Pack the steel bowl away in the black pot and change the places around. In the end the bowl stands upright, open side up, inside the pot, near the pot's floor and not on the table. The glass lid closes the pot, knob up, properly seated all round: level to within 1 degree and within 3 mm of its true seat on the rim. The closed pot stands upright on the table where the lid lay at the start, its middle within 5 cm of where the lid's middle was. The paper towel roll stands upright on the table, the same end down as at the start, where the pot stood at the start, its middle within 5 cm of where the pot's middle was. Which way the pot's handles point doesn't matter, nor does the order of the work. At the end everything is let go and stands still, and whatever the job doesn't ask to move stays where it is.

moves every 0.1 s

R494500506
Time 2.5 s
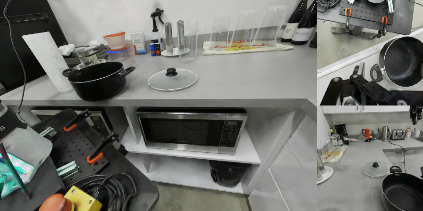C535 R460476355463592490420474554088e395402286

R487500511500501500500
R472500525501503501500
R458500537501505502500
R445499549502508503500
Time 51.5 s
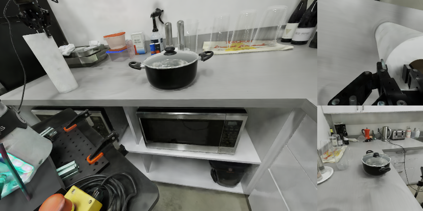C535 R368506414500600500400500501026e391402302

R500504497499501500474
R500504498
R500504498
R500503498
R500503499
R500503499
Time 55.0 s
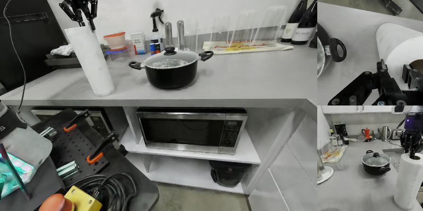C535 R429506392500600500400500503026e391403285

hold
hold
hold
R499498501499500500526
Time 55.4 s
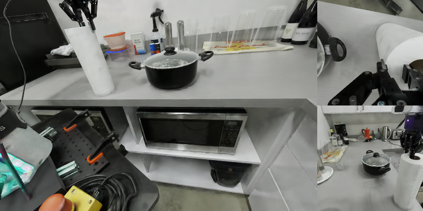C535 R429506393500600500400500502026e391403284

R500497500499500500526
R500496500499500500526
R500494500499501500517
R500486500499501500507
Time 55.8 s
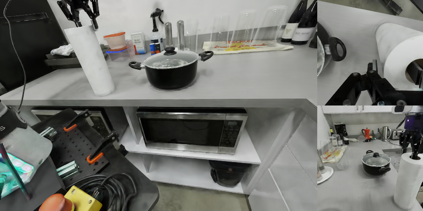C535 R429506393500600500400500502052e391403284

R500477500
R500461499
R499448496
R498448494
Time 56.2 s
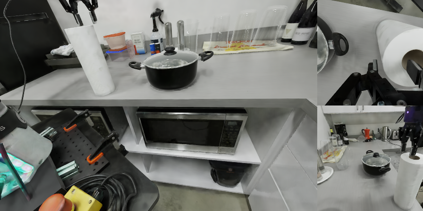C535 R430498395501600502400501502051e391403283

R498454492
R497469491
R497482491497501501500
R497490491497500501500
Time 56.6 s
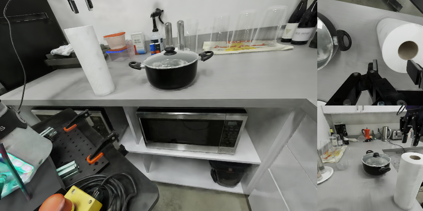C535 R430490395501600503400501502051e390404281

R497493491497500501500
R497493491497500501500
R497493491497500501500
R497493492
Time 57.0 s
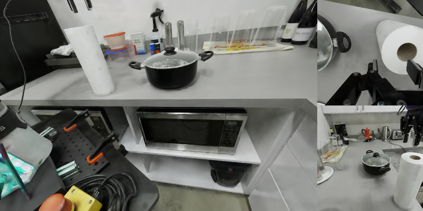C535 R430490394500600501400500502051e390404281

R498494495
R499496497
hold
hold
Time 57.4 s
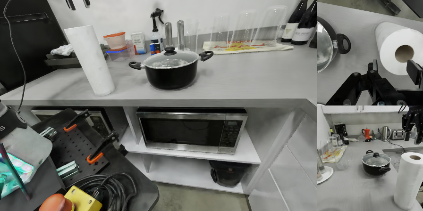C535 R429488393500600500400500502051e389404280

hold
hold
hold
hold
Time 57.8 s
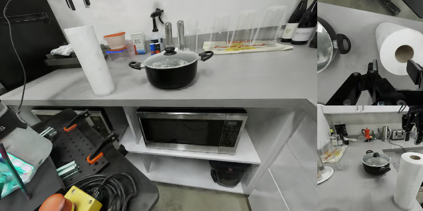C535 R429488393500600500400500502051e389404280

hold
hold
hold
hold
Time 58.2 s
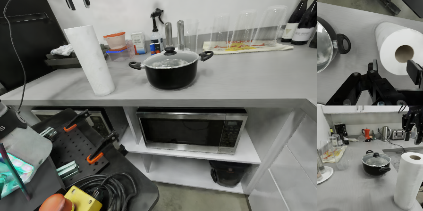C535 R429488393500600500400500502051e389404280

hold
hold
hold
hold
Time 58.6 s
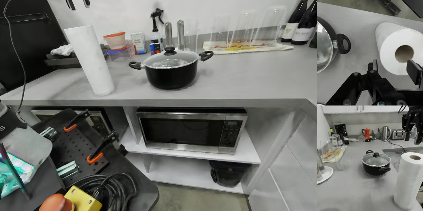C535 R429488393500600500400500502051e389404280

hold
hold
hold
hold
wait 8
done
